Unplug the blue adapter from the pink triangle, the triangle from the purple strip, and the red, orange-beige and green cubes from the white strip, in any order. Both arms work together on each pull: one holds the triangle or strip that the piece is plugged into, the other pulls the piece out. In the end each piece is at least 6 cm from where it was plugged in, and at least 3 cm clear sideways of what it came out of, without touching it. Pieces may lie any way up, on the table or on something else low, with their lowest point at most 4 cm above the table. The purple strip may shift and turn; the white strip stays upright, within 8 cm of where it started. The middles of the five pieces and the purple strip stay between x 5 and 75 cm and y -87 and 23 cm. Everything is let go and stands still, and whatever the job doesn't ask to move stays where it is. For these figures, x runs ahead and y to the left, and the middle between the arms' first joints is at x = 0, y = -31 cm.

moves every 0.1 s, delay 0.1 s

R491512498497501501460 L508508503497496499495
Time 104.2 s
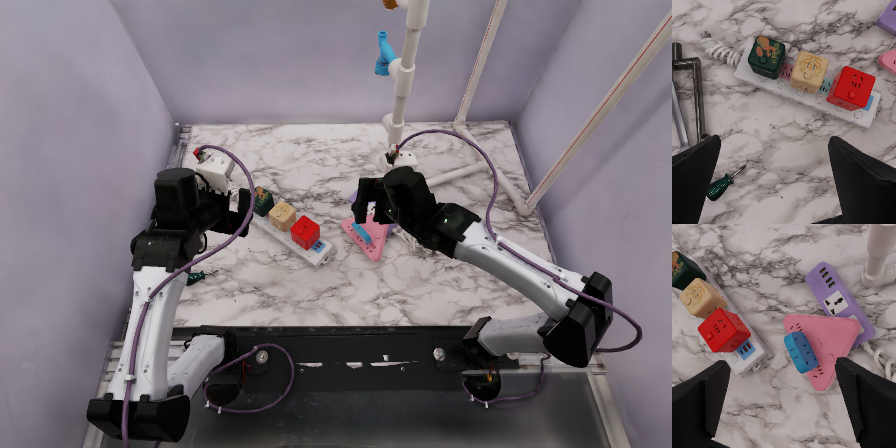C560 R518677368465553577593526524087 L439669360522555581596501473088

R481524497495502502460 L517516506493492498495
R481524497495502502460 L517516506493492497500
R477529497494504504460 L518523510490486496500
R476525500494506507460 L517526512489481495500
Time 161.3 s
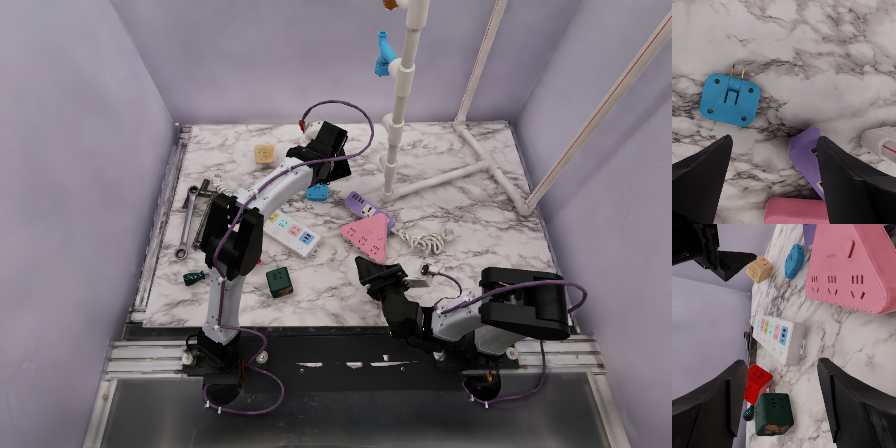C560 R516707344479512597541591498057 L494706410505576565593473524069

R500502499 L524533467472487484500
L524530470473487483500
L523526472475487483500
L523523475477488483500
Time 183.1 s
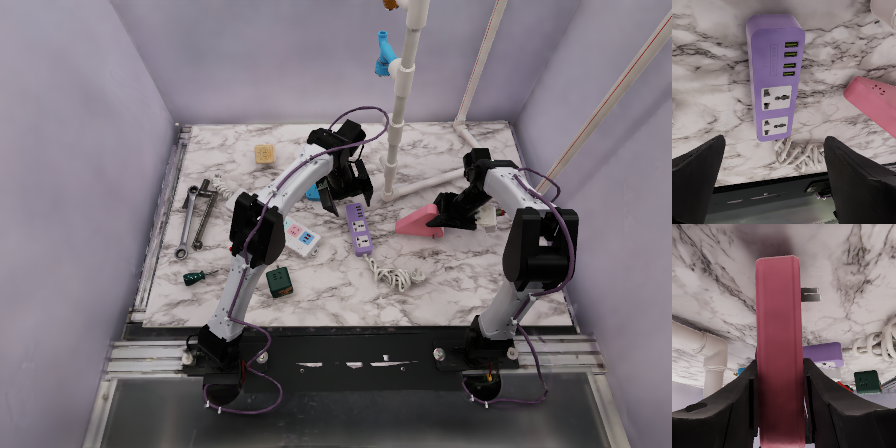C560 R563716378474596504485501401030 L508710385522597512594475524081

R503503494497500498490
R502503496
R501502497
hold
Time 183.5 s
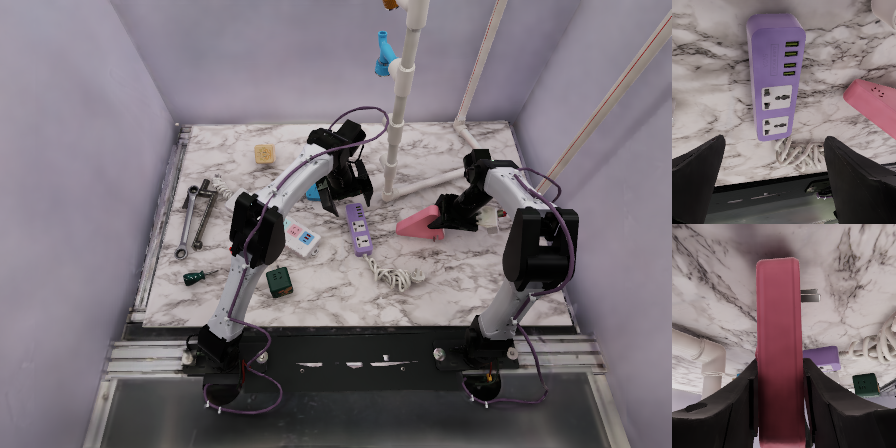C560 R564717376476597502485498401030 L508710385522597512594476524081

hold
R498501500
R498501500
R497499502501500501540
R497497503501500501540
R496494504501500501540
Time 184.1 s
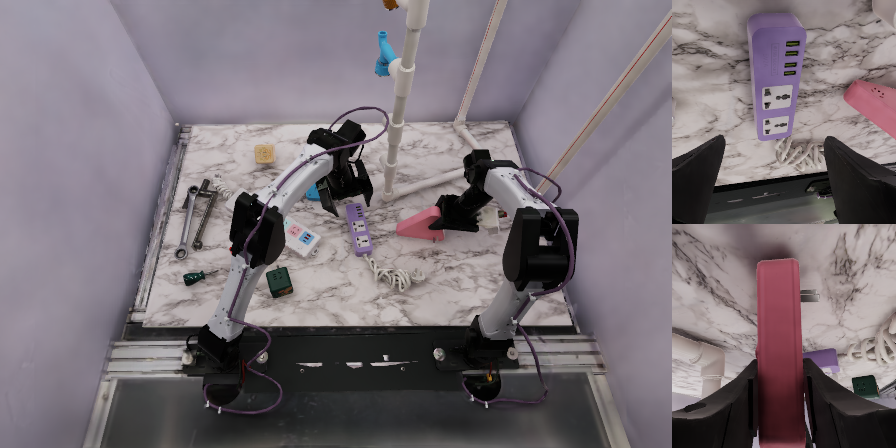C560 R565719374480598498485494401065 L508710385522597512594476524081

R492486512505500504522
R489473516508500505518
R489465519509500504512
R488450522510500502500
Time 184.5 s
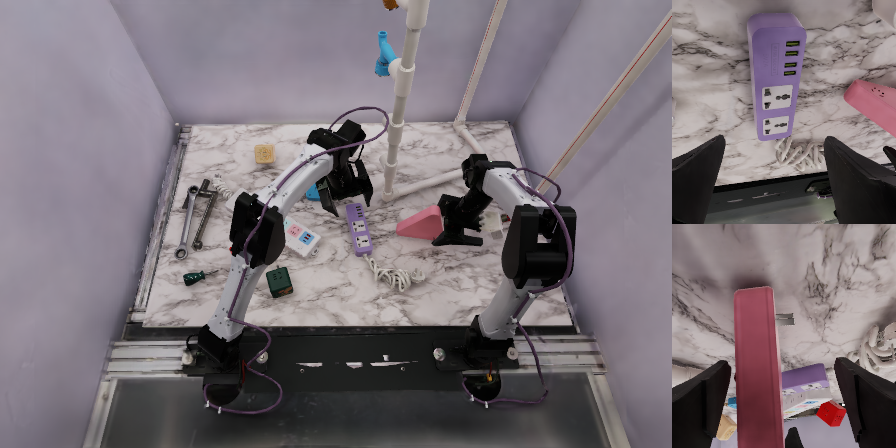C560 R567719372484598492485490402086 L508710385522597512594476524081

R487440521510500501500
R486436518509501500500
R487437514508502500500
R488444510507503500500
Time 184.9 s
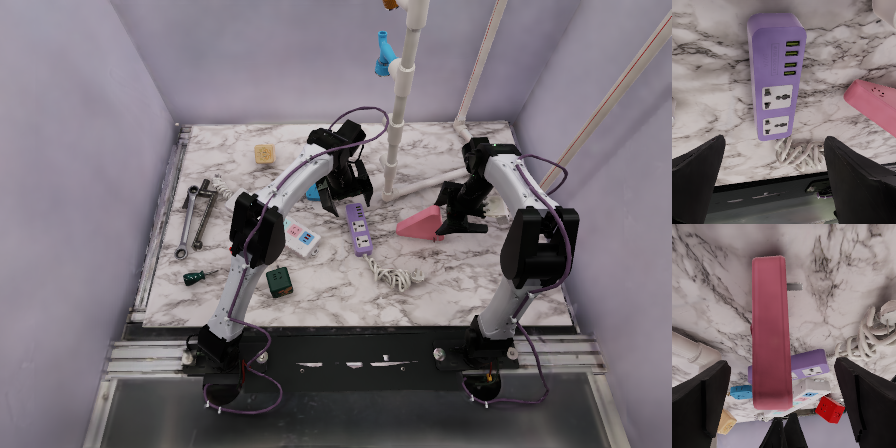C560 R567706375491599494487493401086 L508710385522597512594476524081

R488451509506503501500
R487464508506503503500
R487474509507503505500
R486482511507503507500
